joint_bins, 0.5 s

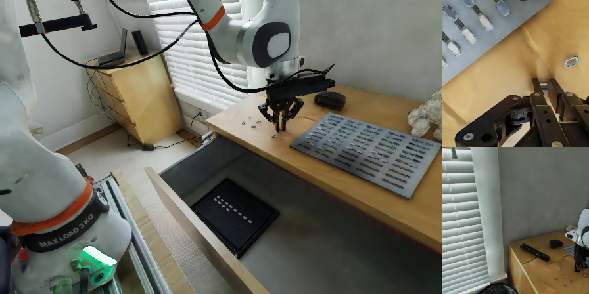R joints -11 27 9 -122 -8 149 -54, 573 -18 13, 0 0 -100, -84 54 0, 14. Camera 121 -403 407, 40 69 -60, 79 -60 -16

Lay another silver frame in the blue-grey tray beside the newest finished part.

118 118 124 135 137 111 133 11
